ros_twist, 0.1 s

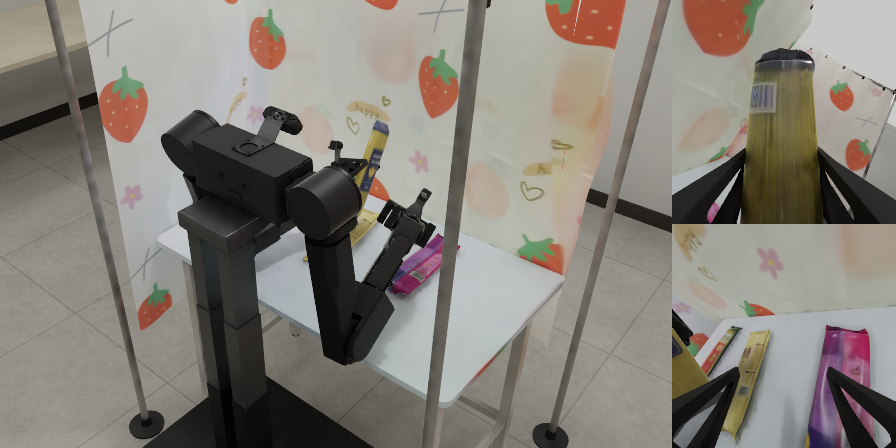R 427 -125 152, 73 51 -45, 33 -84 -42, 98. L 428 4 277, 35 -78 52, -84 -2 54, 65. Camera -909 -1002 1225, 63 53 -56, 64 -76 0

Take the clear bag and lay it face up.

right_twist: {linear: {x: -0.025, y: 0.078, z: 0.118}, angular: {x: 0.79, y: -0.49, z: 0.45}}
right_gripper: {position: 0.100}
left_twist: {linear: {x: 0.004, y: 0.011, z: 0.008}, angular: {x: -0.07, y: 0.02, z: 0.04}}
left_gripper: {position: 0.025}
